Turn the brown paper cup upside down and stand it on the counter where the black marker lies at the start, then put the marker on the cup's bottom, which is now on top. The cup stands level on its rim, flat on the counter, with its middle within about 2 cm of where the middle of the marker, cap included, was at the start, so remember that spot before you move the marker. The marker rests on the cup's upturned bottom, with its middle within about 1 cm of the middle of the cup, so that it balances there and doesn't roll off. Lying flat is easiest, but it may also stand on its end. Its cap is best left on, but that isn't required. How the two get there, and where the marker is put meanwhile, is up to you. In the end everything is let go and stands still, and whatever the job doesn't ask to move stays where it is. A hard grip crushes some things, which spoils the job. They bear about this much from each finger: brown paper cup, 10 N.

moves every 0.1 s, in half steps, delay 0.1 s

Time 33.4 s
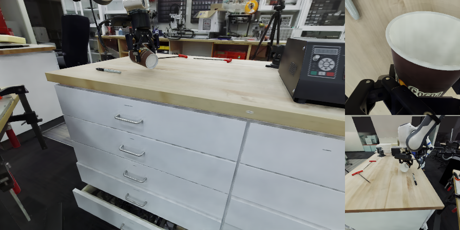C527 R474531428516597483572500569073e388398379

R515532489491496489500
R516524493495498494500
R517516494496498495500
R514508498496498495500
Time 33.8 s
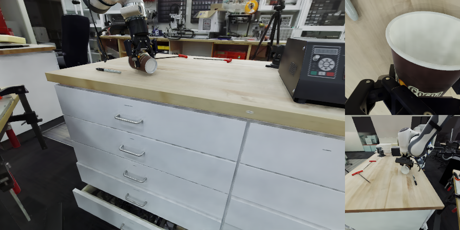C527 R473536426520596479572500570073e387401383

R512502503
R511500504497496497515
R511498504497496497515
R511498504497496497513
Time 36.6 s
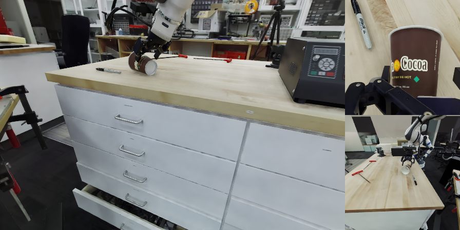C527 R472529429453574548571500570088e416406358

hold
hold
hold
hold
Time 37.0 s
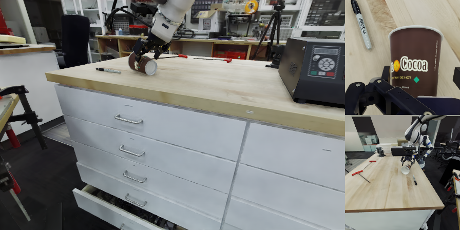C527 R472529430452574548571500571088e417406358

hold
R494500496497502499484
R489500494497504499484
R484500494497506499486
R484500494497506499500
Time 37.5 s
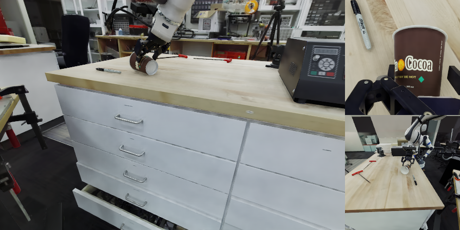C527 R471529430452573548571500570074e417406358

R486498493497506499500
R488498492497504497500
R490496492497504497500
R490500493496504495500
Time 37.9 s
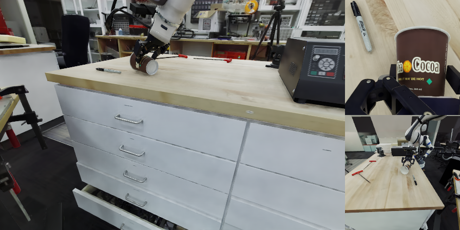C527 R471530430452573549572500570072e417406358

R492506493496504495500
R490510493
R493514494
R494512496
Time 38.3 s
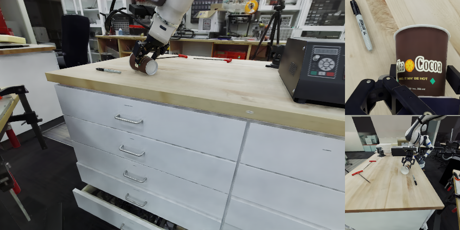C527 R470531430453574549572501569072e416406358

R496514495
R497518497
R497518499
R497522499
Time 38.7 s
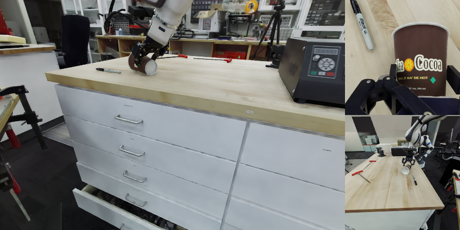C527 R470532429453574549573501569072e416406359

R500524500
R500522500
R500528500
R500534500
R500534500
R500500500500500500500
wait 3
R500492500
R500486500
R499468498497500497500
R498450496495498494500
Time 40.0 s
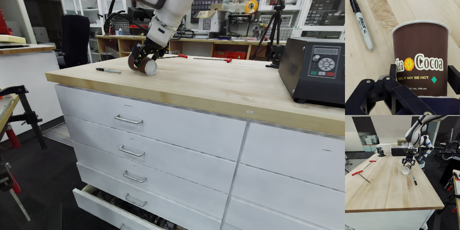C527 R470533429453574549573501568072e416406359

R496436491481496482500
R489430481468494473500
R484434470455494459500
R478438466446494450500
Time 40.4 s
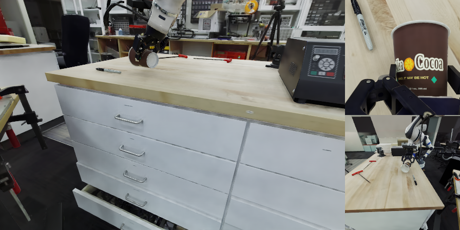C527 R471526429458580543571500570072e411401359

R474448461443492442500
R474454457444492440500
R476464456448492438500
R478472453449492437500
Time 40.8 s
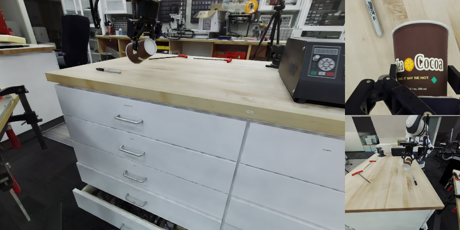C527 R469519426481597516567501574072e397391361

R481478454451492436500
R483482457454490437500
R484488461456490437500
R486490465459488435500
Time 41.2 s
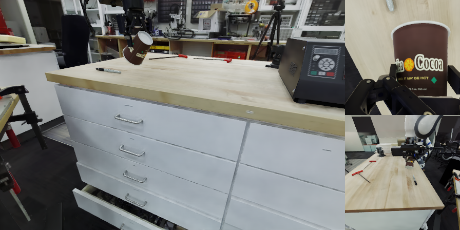C527 R467516421512599488563501578072e386387362

R488498468461488434500
R488502473462486436500
R488510473462488436500
R492514473462488436500
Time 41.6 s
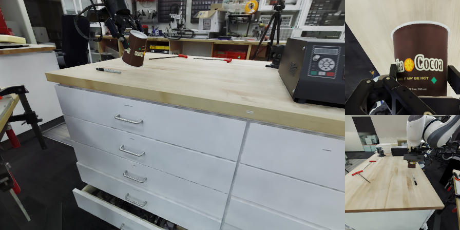C527 R465517416544585470558499582072e380386365

R497526479468488444500
R502534486472490453500
R510540493481492469500
R514540498490496478500
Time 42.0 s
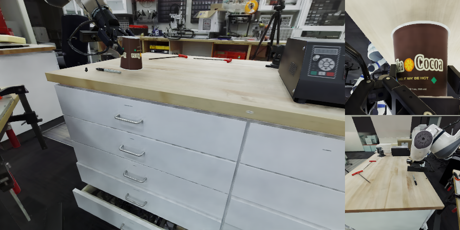C527 R462521412565565460553499585072e377389372

R520534504496496486500
R521526508498496490500
R519516513499496492500
R516512515499496494500
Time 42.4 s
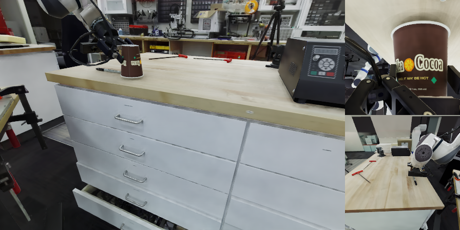C527 R462527410568560458553499585072e377393378

R514506516500496496500
R514502516500496496500
R511500515500496496500
R510500513500496496500
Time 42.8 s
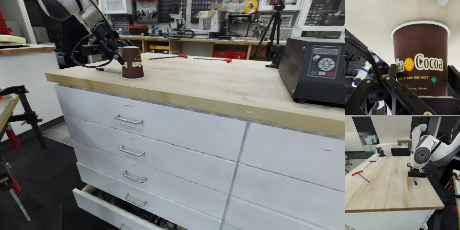C527 R463528411568560457553500585072e377394380

R510498513500496496500
R510498513500496496500
R509500511500496496500
R506500508
R503500503
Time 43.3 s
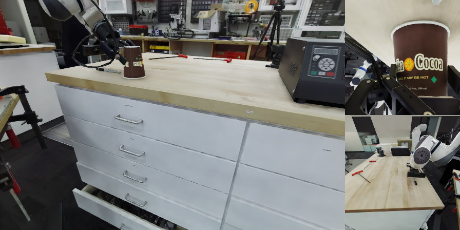C527 R464528412569559458552499585072e377395380

hold
hold
hold
hold
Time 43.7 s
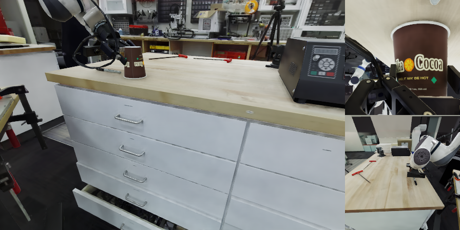C527 R464528412570558459552498586072e377395381

R500500500501500502516
R500500500501500502516
R498500501501500502514
R498500501501500502505
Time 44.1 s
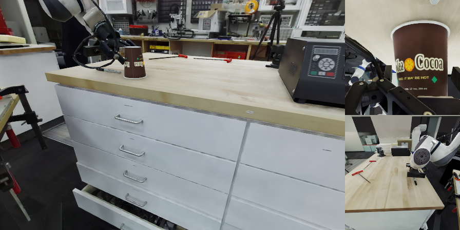C527 R465528412570558459552498586086e377395381

R493494503
R489488505
R475474513
R461460520
R442450527506498513500
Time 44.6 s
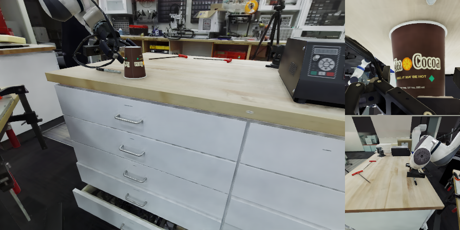C527 R464527414571558460551497586088e377395380

R425446528511498524500
R411454527520494544488
R403462524528490562488
R400474521536488578462
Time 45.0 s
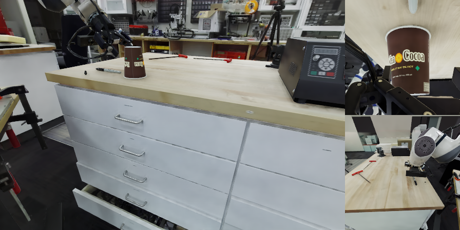C527 R455523421565568465550496587081e375390374

R399480520542484587472
R404486520542484587461
R404492522541482585471
R414512519532482571481
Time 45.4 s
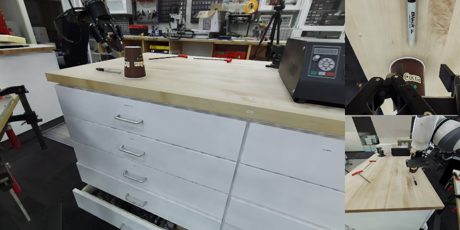C527 R443521427531594484546499589051e375384362

R425530519527484558490
R446550511518486540500
R465566505511490524500
R478564501506494513500
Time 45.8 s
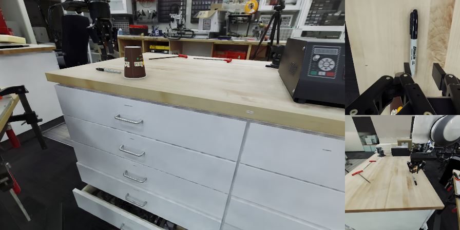C527 R434524430505600498541500591036e377383360

R485556500503496507500
R489536501502498505500
R491520500
R492508501
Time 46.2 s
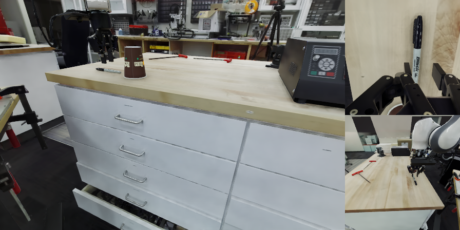C527 R432532429502600499540500592036e379385364

R492502501
R492500501
R492500501
R494500501
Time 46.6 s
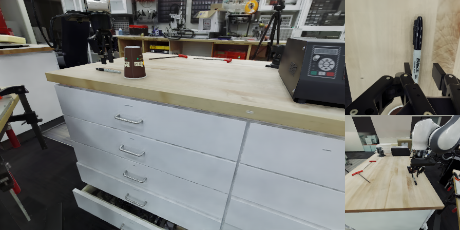C527 R432532430502600500540500592036e380386364

R497500497
hold
hold
hold
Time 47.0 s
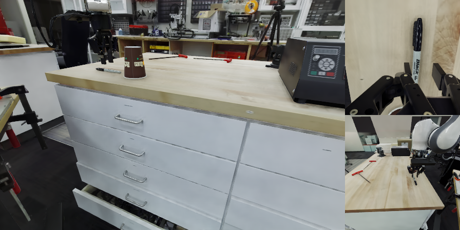C527 R432533430500600500539500592036e380386364

R497500497
hold
hold
hold
hold
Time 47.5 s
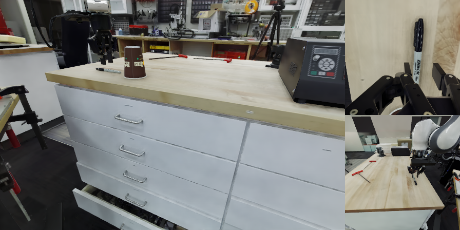C527 R431533429500600500539500592036e380386364

hold
R498504501
R498510501
R498522501
R498534501500498500500
R499544503
R502548504
R504542505
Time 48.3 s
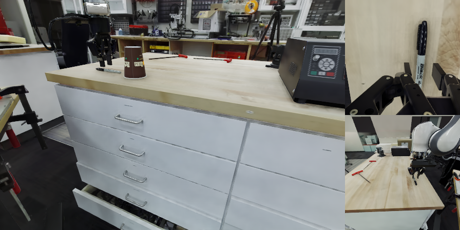C527 R430536429500600500539500592036e381386365

R505534506
R507522506
R508514507
R509510509
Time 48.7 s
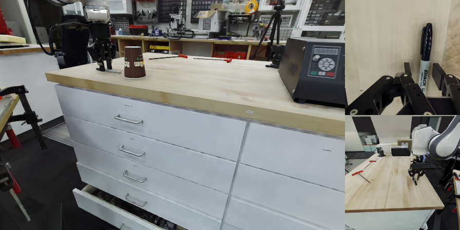C527 R430540428500600500539500592036e382388368

R509508509
R509508509
R508508507
R508508507
R504506505
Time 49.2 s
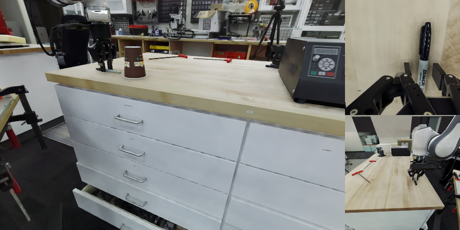C527 R430540429500600500538500592036e382389369

R502502504
hold
hold
hold
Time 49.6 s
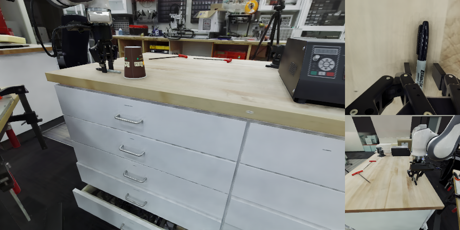C527 R431541430500600500538500592036e383389369

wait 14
R498500496
R498500496
R498500496
hold
hold
hold
hold
R500500500500500500464
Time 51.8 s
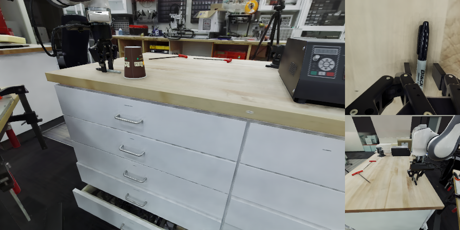C527 R431541430500600500538500592036e383389369

R500500500500500500464
R500500500500500500466
R500500500500500500476
R500500500500500500486
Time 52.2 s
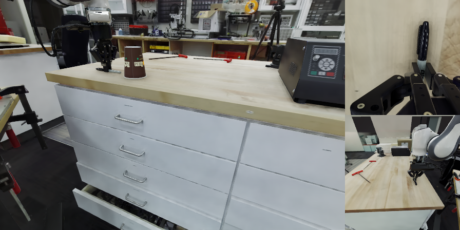C527 R431541430500600500538500592012e383389369

R500500500500500500490
R500488500500500500490
R500478500500500500490
R501446493
R502420486
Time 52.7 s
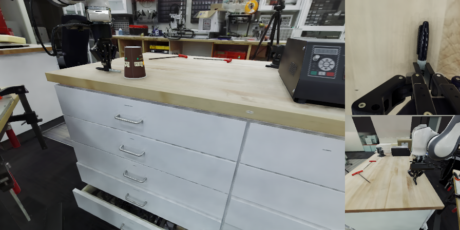C527 R431539430500600500538500592011e382388368

R505388467
R505366449
R510356425
R513354408
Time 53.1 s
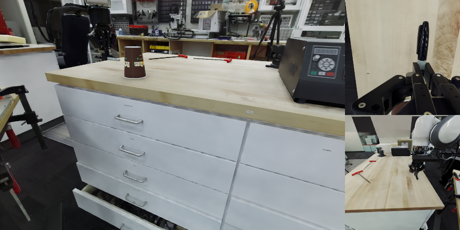C527 R432525427499600501539500592010e377383358

R533376413
R555398422
R590440452
R620474478
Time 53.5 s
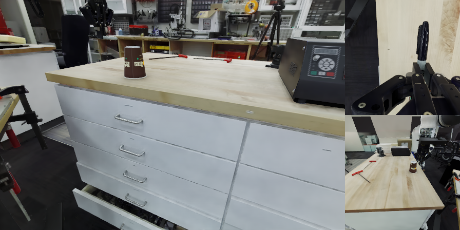C527 R436506416499600502540499592010e370377342

R634506496495498498490
R641526506493498499490
R624540507493498499490
R605546505494498501490
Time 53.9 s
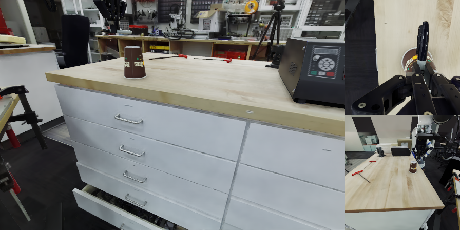C527 R452503412500600502539498592010e373378343

R579540504
R559532504
R543520507
R532514507
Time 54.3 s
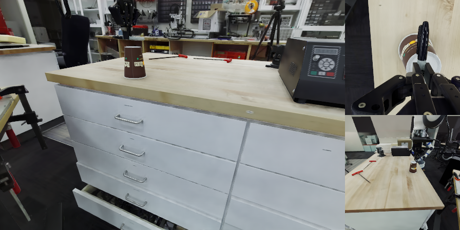C527 R460508411499600501539500592010e379380350

R526510508
R524508509
R523508507
R523508507
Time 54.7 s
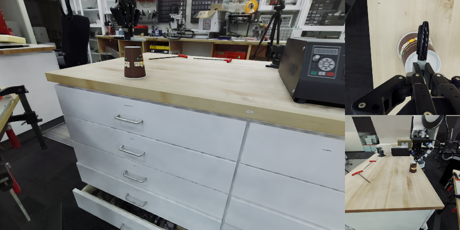C527 R461508412499600501539500592010e380381351

R520510506
R515508504
R508506503
R503502501
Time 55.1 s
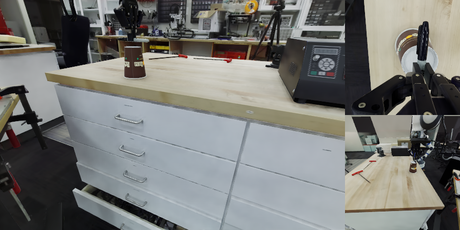C527 R464509412500600500539500592010e382382352

hold
R497496499
R497496499
R497496499
R497496499
R497496499
R497496499
R497496499
R497496499
R497496497
R497498497
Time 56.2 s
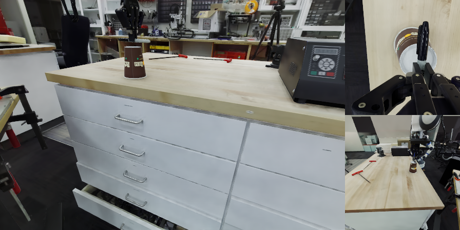C527 R465510413500600500539500592010e382382353

R497500497
R495502498
R494502496
R495502498
R497502497
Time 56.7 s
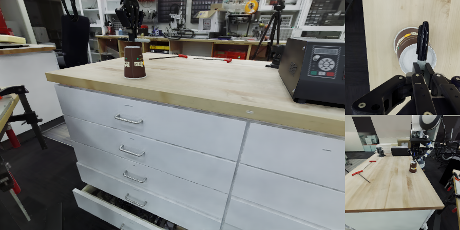C527 R464509413500600500539500592010e382382353

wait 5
R500504500
R500508500
R498518501
R501526502
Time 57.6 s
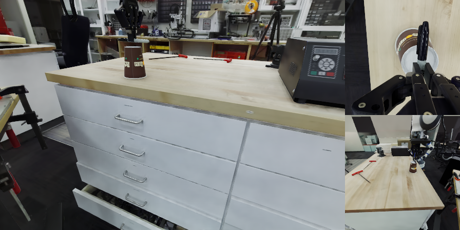C527 R464510412500600500539500592010e382382353

R502528504
R505528506
R509524509
R511520510
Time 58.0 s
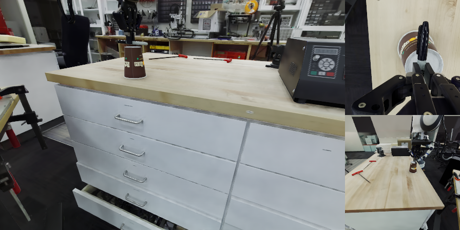C527 R462512411499600500539501592010e382382353

R511518510
R511514510
R511514510
R509512509
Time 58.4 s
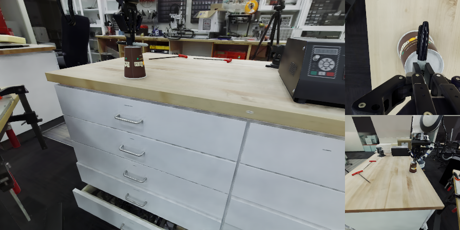C527 R463513411499600500539501592010e382382353

R506510508
R505504506
R502502505
R503502503
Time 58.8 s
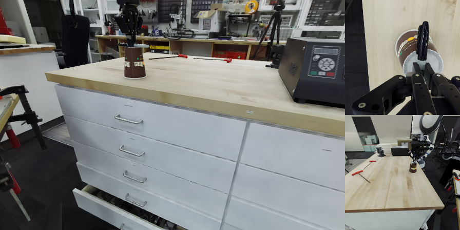C527 R463514412500600500539500592010e383383354

R502502504
hold
hold
hold
hold
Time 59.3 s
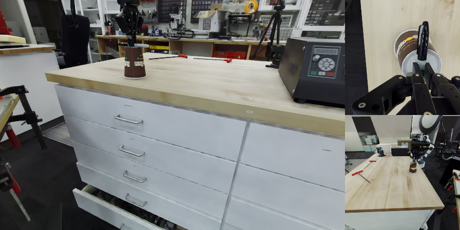C527 R464514413500600500538500592010e383383354

R499502498500500500519
R499502498500500500519
R499502498500500500519
R502498499500500500510
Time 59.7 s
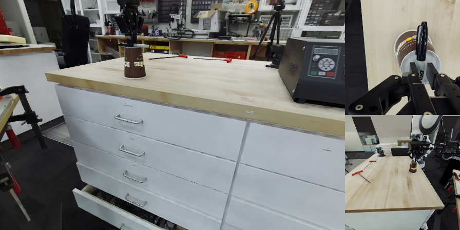C527 R464514413500600500538500592024e383383355

R501496497
R501496497
R501490497
R501484497
R499464498500500500524
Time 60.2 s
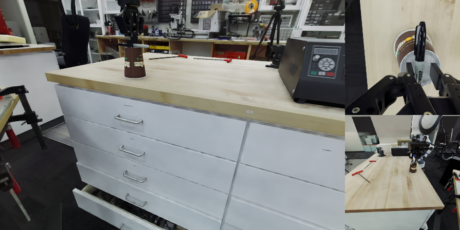C527 R464514413500600500539500592029e383383355

R497446497500500500524
R494416496500500500540
R492390493498500501540
R491376489498500501538
